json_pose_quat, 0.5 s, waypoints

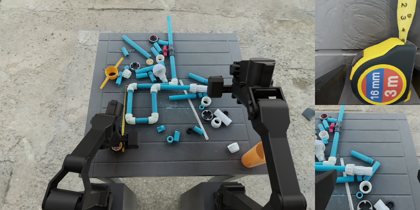R 355 -218 280, 77 1 -64, 1 -100 0, 86. L 210 184 19, 0 0 -100, 0 -100 0, 67. Camera -28 40 869, 44 -2 -90, -1 -100 2
{"right": {"position": [0.355, -0.218, 0.280], "rotation": [0.003, -0.906, -0.006, -0.424], "gripper": 0.086}, "left": {"position": [0.210, 0.184, 0.019], "rotation": [0.001, 1.000, -0.001, 0.002], "gripper": 0.067}}

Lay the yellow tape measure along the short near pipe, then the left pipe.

{"left": {"position": [0.219, 0.186, 0.099], "rotation": [-0.001, 0.999, -0.001, 0.053], "gripper": 0.086}}
